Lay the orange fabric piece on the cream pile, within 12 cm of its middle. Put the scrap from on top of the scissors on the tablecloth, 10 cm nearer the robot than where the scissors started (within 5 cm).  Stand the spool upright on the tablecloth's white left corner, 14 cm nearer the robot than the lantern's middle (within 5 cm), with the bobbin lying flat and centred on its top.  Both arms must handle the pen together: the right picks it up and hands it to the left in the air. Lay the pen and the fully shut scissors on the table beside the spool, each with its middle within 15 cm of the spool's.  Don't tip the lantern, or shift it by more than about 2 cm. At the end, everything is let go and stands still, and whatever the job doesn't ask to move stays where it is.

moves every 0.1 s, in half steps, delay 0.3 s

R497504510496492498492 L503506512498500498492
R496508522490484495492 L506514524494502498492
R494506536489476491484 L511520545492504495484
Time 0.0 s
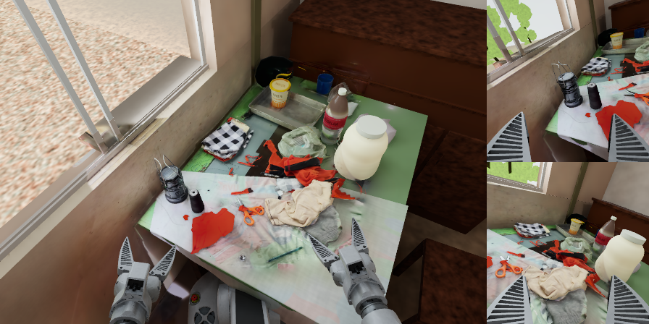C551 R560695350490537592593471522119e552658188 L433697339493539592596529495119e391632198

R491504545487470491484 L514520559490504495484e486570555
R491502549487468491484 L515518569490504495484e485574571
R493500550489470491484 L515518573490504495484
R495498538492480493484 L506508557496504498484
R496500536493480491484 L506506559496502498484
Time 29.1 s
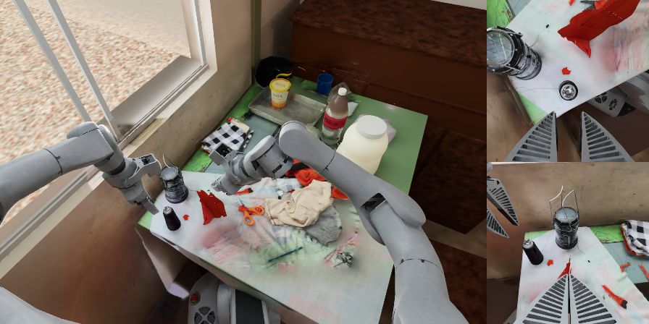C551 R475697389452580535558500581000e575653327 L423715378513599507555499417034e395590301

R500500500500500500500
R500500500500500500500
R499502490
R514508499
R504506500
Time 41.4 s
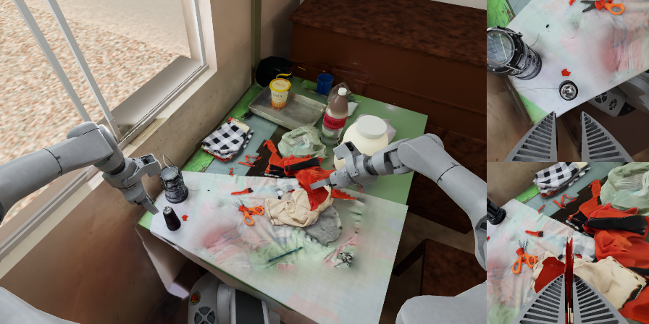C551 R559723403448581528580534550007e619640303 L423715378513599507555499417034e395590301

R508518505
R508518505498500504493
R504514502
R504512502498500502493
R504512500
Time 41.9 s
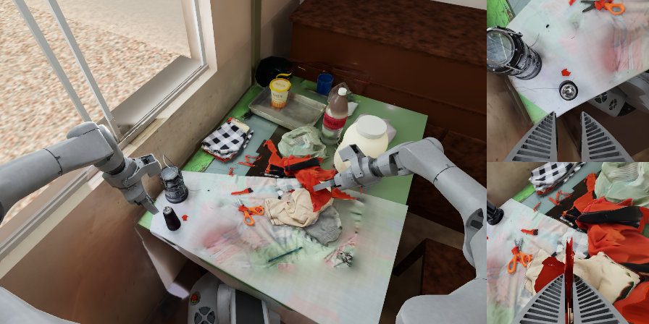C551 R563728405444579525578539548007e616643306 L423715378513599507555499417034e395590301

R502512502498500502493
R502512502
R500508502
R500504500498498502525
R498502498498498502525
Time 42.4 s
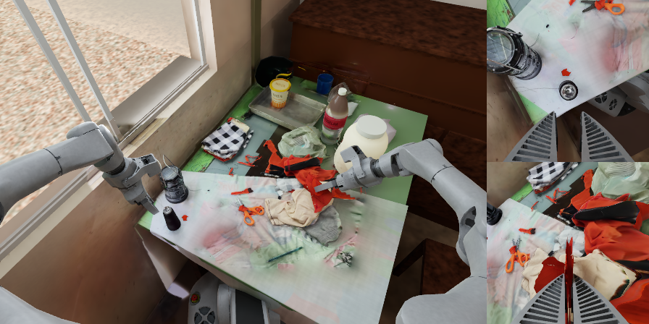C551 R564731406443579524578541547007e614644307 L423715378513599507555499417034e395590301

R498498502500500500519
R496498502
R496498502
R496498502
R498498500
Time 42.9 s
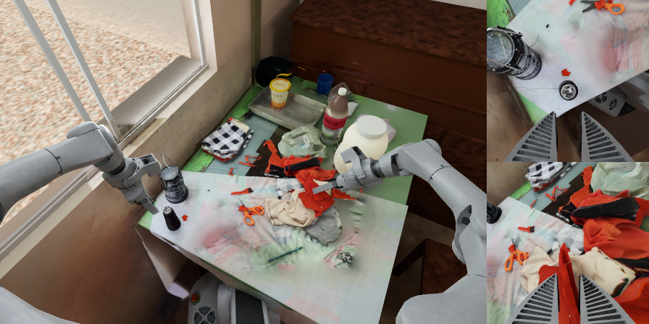C551 R565732405443579523577542547030e613644308 L423715378513599507555499417034e395590301

hold
hold
hold
hold
R517478493
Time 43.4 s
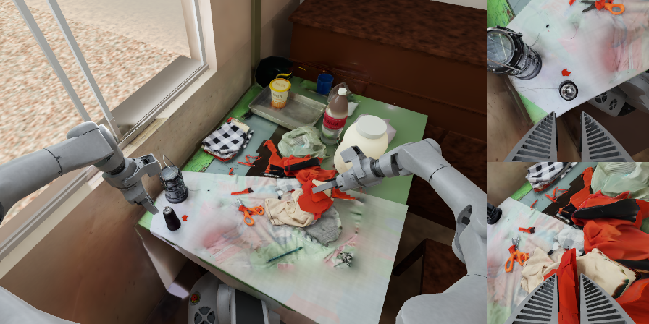C551 R564732406443579523577542547030e613644308 L423715378513599507555499417034e395590301

R533454486
R522444469504490496500
R503444454509478493500
R478462446509472491500
R466478447509470491500
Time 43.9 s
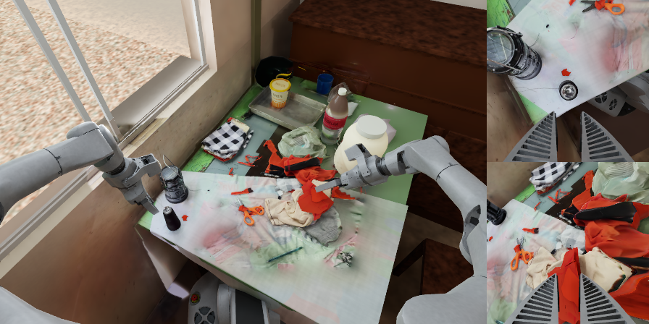C551 R567726403442578522576542549030e615642307 L423715378513599507555499417034e395590301

R471490460507476492500
R472498464507474492500
R467506460509466491500
R459512457511462489500
R457516455513462489500
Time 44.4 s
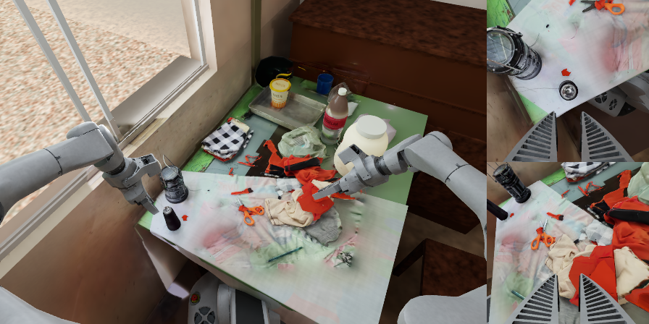C551 R560719391443581514565534568030e621637301 L423715378513599507555499417034e395590301

R455518453513462491500e498516496
R455520453511462491500e496518498
R454532443507462490500
R452526447509462491500
R451522449511462491500
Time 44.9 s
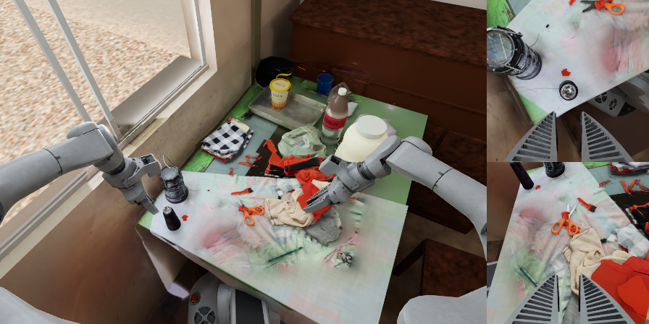C551 R550722380448585504542522588030e621638300 L423715378513599507555499417034e395590301

R451522449511460489500
R453522453511460489500
R453520455511462491500
R457528457511462491493
R459532459511462491493
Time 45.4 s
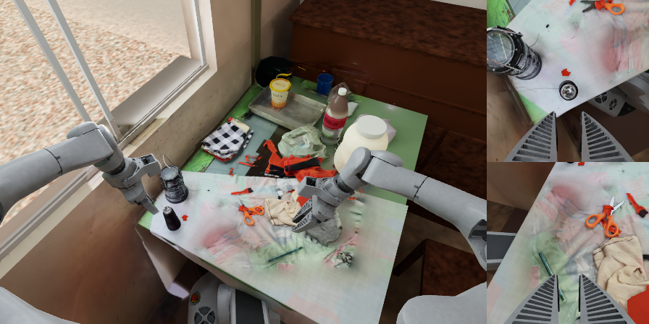C551 R538729366456590494512512599030e619640302 L423715378513599507555499417034e395590301

R472520476506476496495
R479520483506480496500
R485530483508478495500
R481528479506478494500
R487522483504484496500
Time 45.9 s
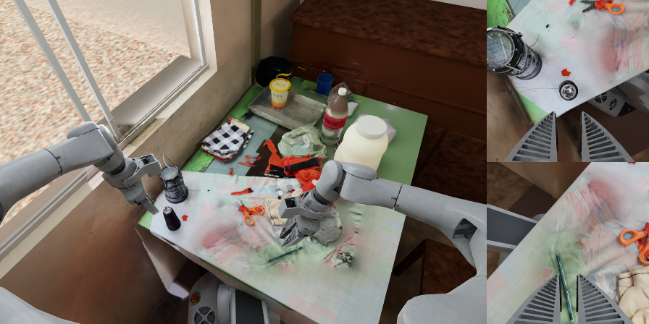C551 R530735356465593490485505599023e616642305 L423715378513599507555499417034e395590301

R489518487502488498500
R491518489502488498500
R493516491502490496500
R495514492502492498500
R496512494502494498500
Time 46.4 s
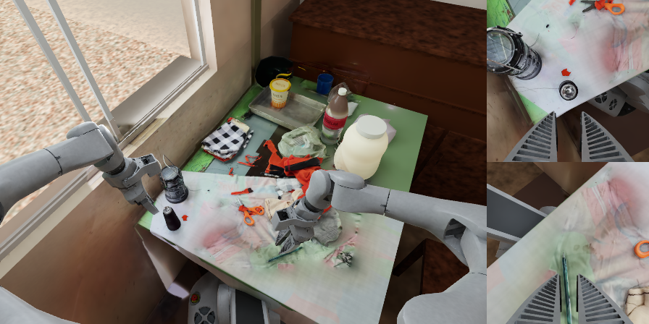C551 R527741353469595489471502596023e614644307 L423715378513599507555499417034e395590301

R496512494502494498500
R496512496502494498500
R496512496502492498500
R496510496502494498500
R500506498
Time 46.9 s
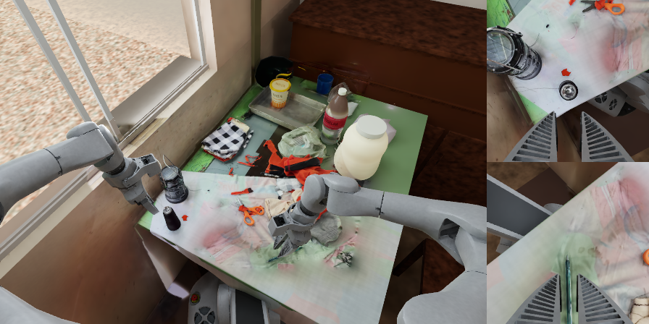C551 R525743351472595488465501594023e613645308 L423715378513599507555499417034e395590301

Re502492502
R502504502
R497496508
R498498504
R498498504
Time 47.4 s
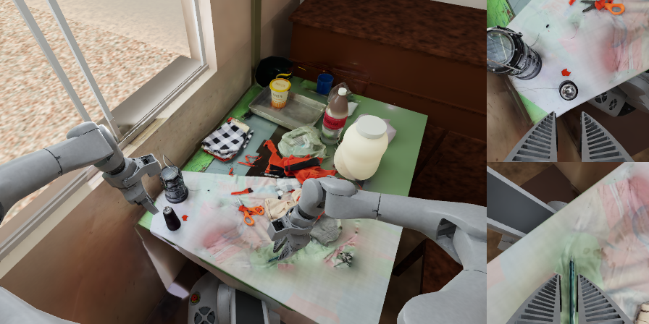C551 R525745349473596488462501593023e612645308 L423715378513599507555499417034e395590301

hold
hold
R502516500
R504532500502502500500
R504540496
R504538494
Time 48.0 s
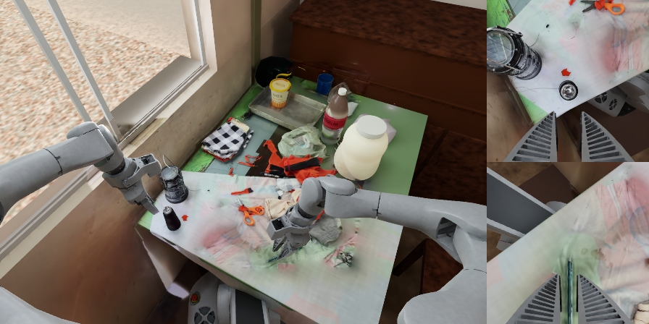C551 R525745350473596489462500593023e612645309 L423715378513599507555499417034e395590301

R502528496
R502520494
R502514496
R502510496
R502508498498500500495
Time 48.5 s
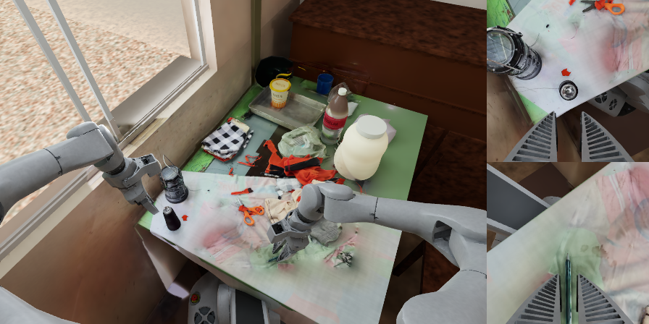C551 R525751351472596490463499593023e612647308 L423715378513599507555499417034e395590301

R504506496498500500495
R502504494500500500495
R502504494500500500495
R502504496498500498495
R502504498498500498495
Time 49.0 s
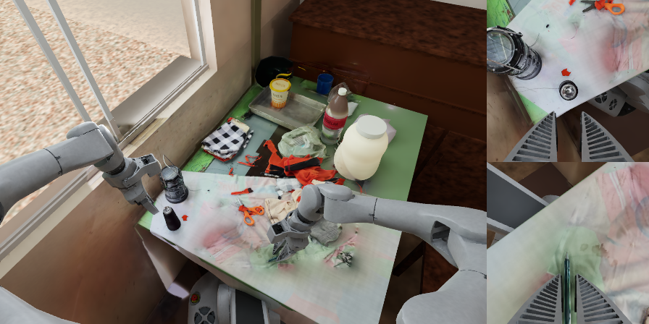C551 R525753351472595490463499593018e611648308 L423715378513599507555499417034e395590301

R502500498500500500495
R502500500500500500495
R500500500500500500495
R500500500500500500495
R500500500500500500495
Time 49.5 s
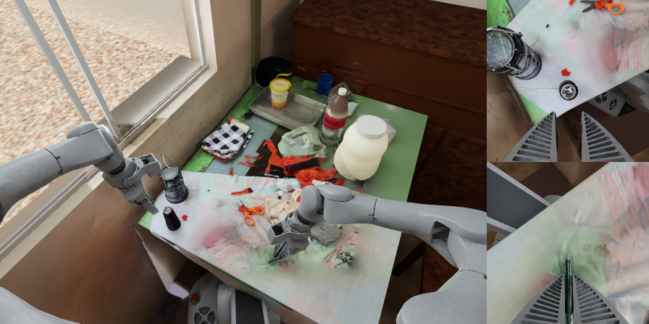C551 R525753350472596489463500593007e611648308 L423715378513599507555499417034e395590301

R500500500500500500495
R500488500500500500508
R500476500
R500456502
R500444504
R499460508
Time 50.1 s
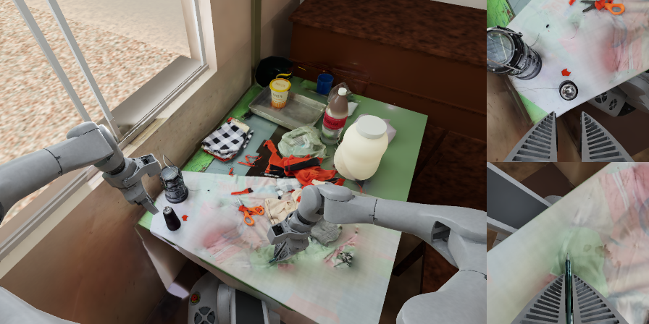C551 R525752350473596489463500593007e611648308 L423715378513599507555499417034e395590301

R499482508
R498492504
R498494504
R498494504
R500496504
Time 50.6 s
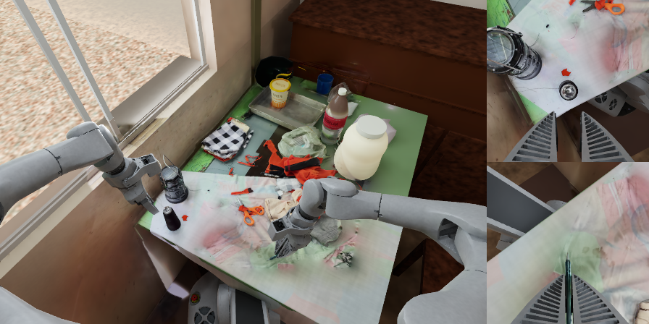C551 R526746349473596489463501593007e613645308 L423715378513599507555499417034e395590301

hold
hold
hold
hold
R491472509498508502500 L506498498500496496500
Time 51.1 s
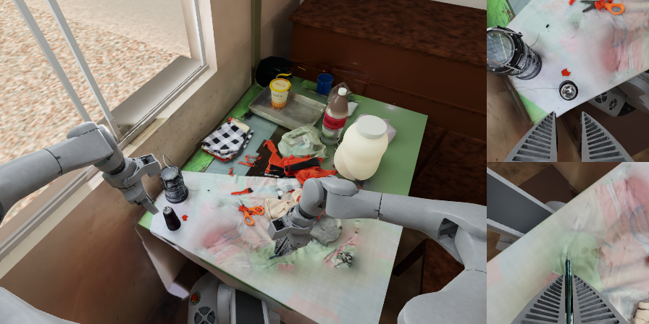C551 R525745350473596489463500593007e613644308 L423715378513599507555499417034e395590301

R483444517494516504500 L514498497500492494500
R489460515496512502500 L512500497500494496500
R485462519496512502500 L513502493498494496500
R476448522494518506500 L519500493498492494500
R474438530494520506500 L521500493498490494500
R487464519496512502500 L513502493498494496500
R485474521494518504500 L521502491497490492500
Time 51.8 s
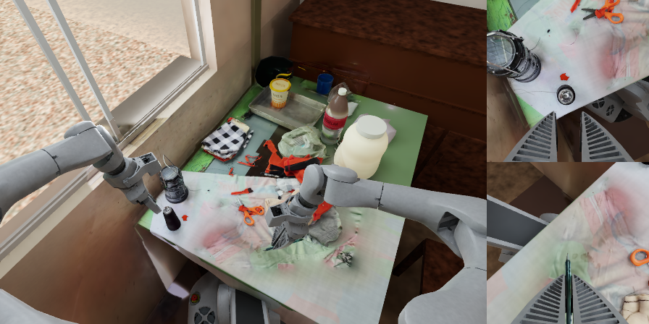C551 R522736353469594488473504596007e612642311 L425714378516598508559497419034e394590301

R476470524489528507500 L535500490497484488500
R478478525487534507500 L539500489497478486500
R483490515485534507500 L541500485497478486500
R485496513485534507500 L541500485495478486500
R485496513485534507500 L541500485495478486500
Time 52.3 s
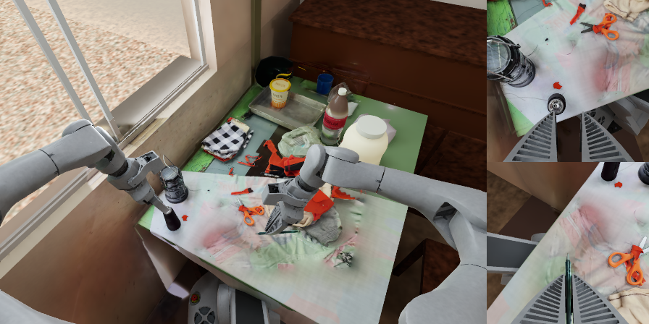C551 R516723360461591489494510599007e609640315 L433712377523597510568491427034e393591299

R485498513485534507500 L541500487497478486500
R485500513485534507500 L541500487497478486500
R485504513483534507500 L541500487497480484500
R485506513483534507500 L543498489497480484500
R483506513483534507500 L545496491497478484500
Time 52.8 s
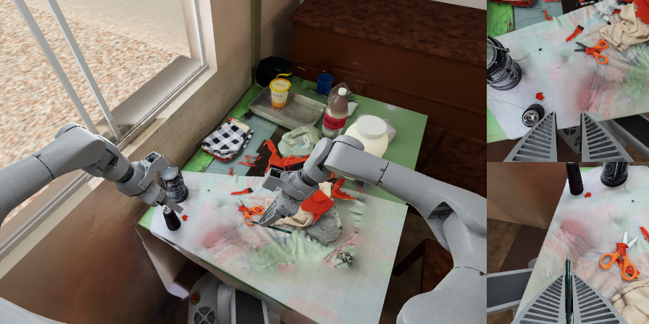C551 R511718366450586492523522595007e606644315 L444711375534593514579479442034e389595296

R483508511483534507500e492514499 L545496493497478484500
R481508511483532507500e496508498 L545496493499478484500
R484500525487534507500 L545498491499478486500
R482498527487534507500 L545496491497478484500
R485510515483534507500 L545496493497478484500
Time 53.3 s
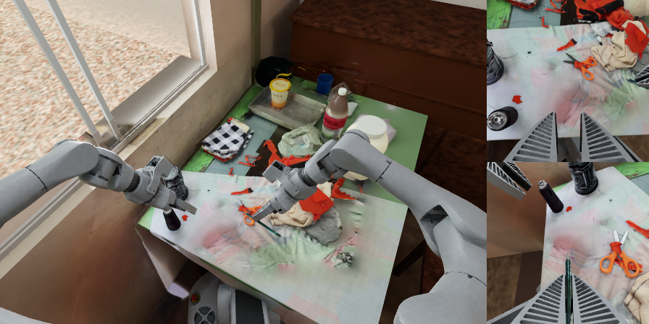C551 R506717370442581497548537579007e603649315 L456709372544588519585466459034e386598292

R483506515485534507500e513502489 L543498493497478484500
R481504521485534507500e519494487 L545496491497478484500
R486494535489536507500 L545496491497478484500
R484494533489536507500 L545496491499478484500
R485504521485534507500 L545496491497476484500
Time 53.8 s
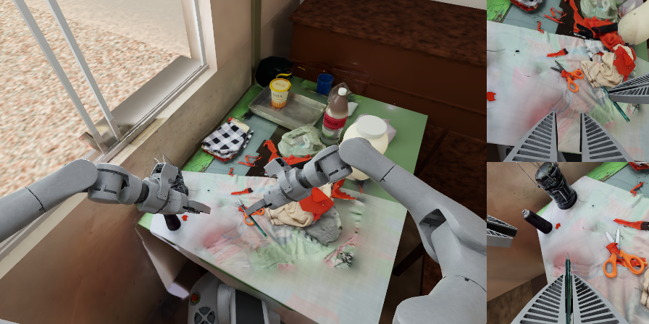C551 R500716375436577505566551556007e603653313 L468708370552582526585454476034e382601287

R485506517485532507500 L543496491497478486500
R491508509492520503500 L526500494499486492500
R491508507492518503500 L523500494499488492500
R489506509490522503500 L524498494497488490500
R491506509492520503500 L523500494497488492500
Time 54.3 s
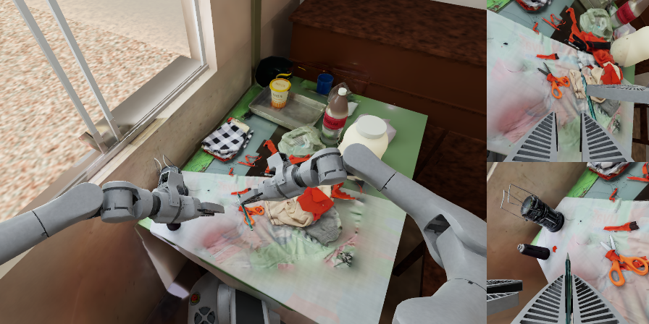C551 R496712382434573517574560530007e605654311 L478706369556575535582443492034e380605282

R494508504494514502500 L514502495498492494500
R496508502496510502500 L512502495498494496500
R496504504496510502500 L512500497498494496500
R496504504496510502500 L512500497498494496500
R496502504496508502500 L510502495498494496500
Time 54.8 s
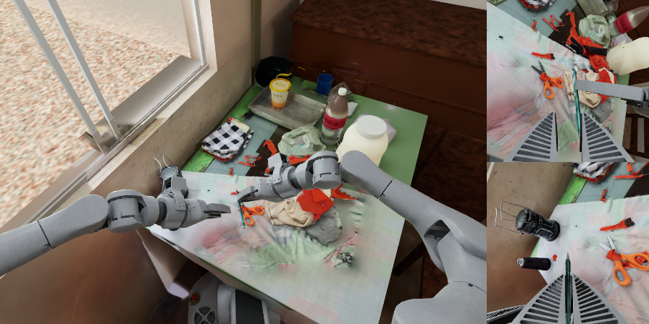C551 R494712385435573522576563515007e606655309 L483705368557572539578438500034e379607281

R496504502496508502500 L510502495498494496500
R496502504498508502500 L510502497498494496500
R496504502498506502500 L508502497
R498504500 L504502496
R500506498 L502502496
